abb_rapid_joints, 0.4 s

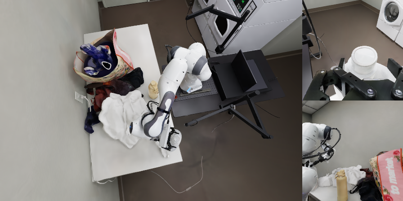R joints 17 26 25 -100 43 91 55, 288 500 268, -80 37 -48, 44 90 -3, 88. Camera 465 471 1196, -6 -29 -95, -98 20 0
MoveAbsJ [17.3,25.6,24.7,-99.8,43.5,91.5,54.5], vmax, fine, tool0;
g_MoveTo 88.4;

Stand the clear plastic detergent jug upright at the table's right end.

MoveAbsJ [16.9,23.1,24.6,-103.3,43.9,93.8,52.2], vmax, fine, tool0;
